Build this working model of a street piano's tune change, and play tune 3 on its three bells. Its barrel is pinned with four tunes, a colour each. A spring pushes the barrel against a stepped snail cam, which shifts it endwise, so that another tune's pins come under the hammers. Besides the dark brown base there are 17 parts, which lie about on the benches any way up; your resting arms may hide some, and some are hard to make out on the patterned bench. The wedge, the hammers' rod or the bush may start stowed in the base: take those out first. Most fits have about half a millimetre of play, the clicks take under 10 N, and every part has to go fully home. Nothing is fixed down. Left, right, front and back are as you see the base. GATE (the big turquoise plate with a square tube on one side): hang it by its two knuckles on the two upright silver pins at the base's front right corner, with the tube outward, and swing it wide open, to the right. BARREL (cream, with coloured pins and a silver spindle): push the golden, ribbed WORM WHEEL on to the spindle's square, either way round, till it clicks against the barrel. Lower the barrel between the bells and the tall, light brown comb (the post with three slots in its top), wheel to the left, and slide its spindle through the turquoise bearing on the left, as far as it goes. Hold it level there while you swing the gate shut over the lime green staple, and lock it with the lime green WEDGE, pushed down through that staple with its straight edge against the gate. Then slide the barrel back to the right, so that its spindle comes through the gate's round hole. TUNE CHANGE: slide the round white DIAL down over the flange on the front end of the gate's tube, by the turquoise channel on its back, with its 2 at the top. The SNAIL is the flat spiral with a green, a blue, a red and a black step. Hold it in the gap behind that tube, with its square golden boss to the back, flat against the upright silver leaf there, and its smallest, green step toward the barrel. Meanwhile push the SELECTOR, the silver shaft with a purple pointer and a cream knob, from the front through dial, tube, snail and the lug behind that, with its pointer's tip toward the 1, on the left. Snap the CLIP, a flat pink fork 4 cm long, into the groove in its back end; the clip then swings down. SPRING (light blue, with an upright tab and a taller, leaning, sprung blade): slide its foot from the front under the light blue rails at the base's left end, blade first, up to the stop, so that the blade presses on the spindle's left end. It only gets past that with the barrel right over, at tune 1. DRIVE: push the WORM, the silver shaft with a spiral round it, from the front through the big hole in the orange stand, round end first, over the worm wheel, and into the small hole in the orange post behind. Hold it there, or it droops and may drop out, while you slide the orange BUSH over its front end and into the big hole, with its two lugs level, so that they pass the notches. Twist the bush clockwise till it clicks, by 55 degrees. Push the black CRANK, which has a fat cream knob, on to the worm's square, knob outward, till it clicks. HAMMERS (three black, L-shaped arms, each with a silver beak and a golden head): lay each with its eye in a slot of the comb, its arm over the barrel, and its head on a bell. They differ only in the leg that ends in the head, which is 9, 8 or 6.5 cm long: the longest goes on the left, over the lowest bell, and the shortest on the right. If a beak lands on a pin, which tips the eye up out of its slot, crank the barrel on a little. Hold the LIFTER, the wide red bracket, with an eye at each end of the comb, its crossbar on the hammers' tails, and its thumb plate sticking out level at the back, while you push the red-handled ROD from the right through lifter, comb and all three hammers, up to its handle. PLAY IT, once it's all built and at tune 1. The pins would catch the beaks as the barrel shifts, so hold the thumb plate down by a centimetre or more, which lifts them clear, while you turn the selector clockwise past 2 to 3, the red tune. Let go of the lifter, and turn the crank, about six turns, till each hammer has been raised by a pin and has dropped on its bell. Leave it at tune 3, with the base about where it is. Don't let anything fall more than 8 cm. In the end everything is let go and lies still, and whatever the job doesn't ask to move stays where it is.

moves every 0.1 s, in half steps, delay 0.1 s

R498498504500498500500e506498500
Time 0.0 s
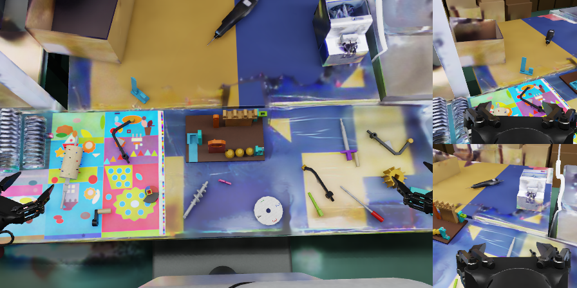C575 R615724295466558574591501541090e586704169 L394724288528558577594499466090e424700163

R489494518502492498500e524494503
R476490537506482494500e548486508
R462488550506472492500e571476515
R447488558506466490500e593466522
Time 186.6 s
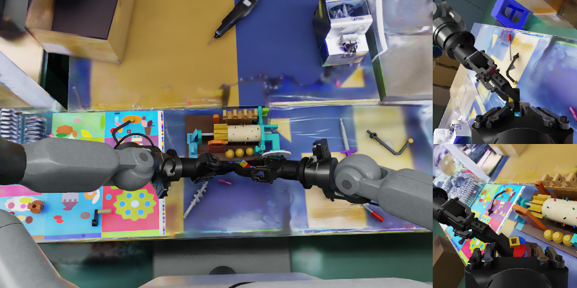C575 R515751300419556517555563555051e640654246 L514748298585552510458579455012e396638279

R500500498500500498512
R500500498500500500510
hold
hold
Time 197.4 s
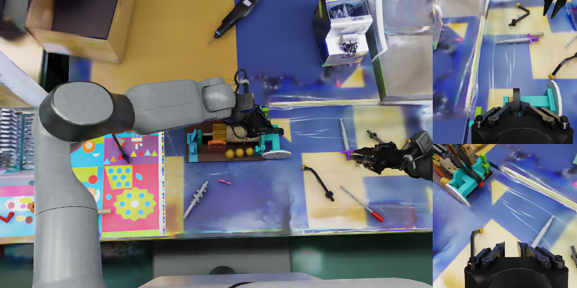C575 R596760311458586528574514566023e647636220 L543765329561579502503500400012e438649298

R508522502486530493500
R506522500484530495500
R508522502484530495500
R506522504484530493500
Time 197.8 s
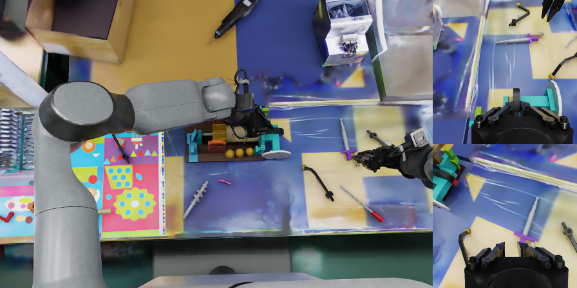C575 R600764312470591527588516544023e647637223 L543765329561579502503500400012e438649298

R506520504486528493500
R502514506490522498500
R502512504492516498500
R504506504494508498500
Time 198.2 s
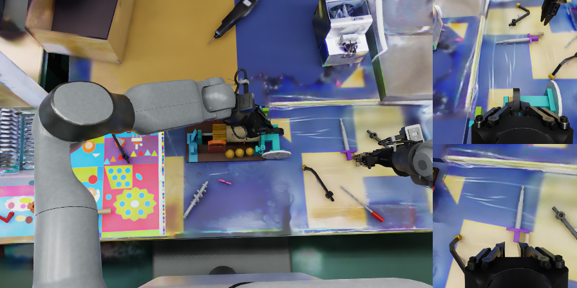C575 R602768312478595523596516525023e647639227 L543765329561579502503500400012e438649298

R500506504496508498500
R504506506496512498500
R502506504494512498500
R504508506494512498500
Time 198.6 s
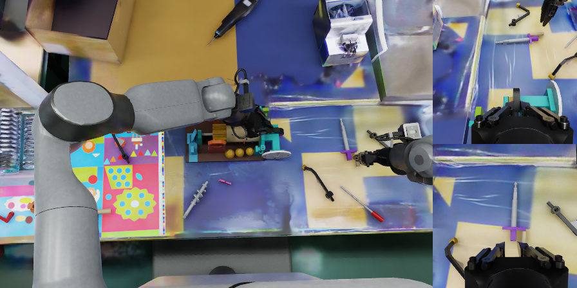C575 R603770312482596521598515516023e646640230 L543765329561579502503500400012e438649298

R502508506496510498500
R502506504496508500500
R500502504e497494514
R500500504e498492510
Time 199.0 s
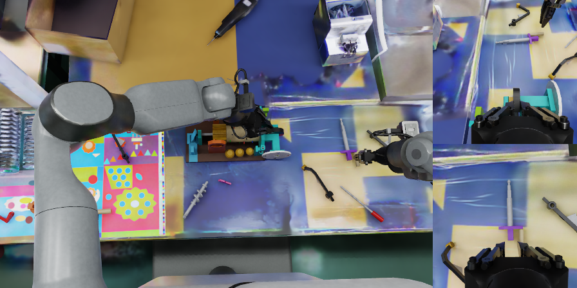C575 R604771312484597519599514509023e646640232 L543765329561579502503500400012e438649298

R498496508
R498496508
R498498504
hold
